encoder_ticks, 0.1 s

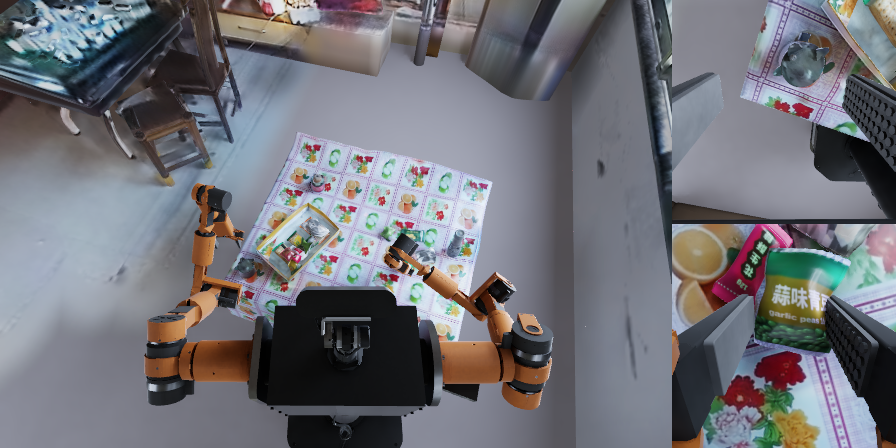R joints 139 -79 -145 -88 21 107 85, 446 -219 41, 33 -24 -91, -57 -82 0, 42. L joints -120 -87 103 -109 -13 138 -21, 453 408 209, -2 1 -100, 1 -100 -1, 72. Camera -143 2 1418, 49 2 -87, 1 -100 -2
3625,1149,397,1049,2288,3263,3010,42,687,1058,3222,806,1895,3617,1814,72

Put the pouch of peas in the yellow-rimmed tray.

3633,1147,409,1033,2292,3288,3005,40,687,1058,3222,806,1895,3617,1814,72
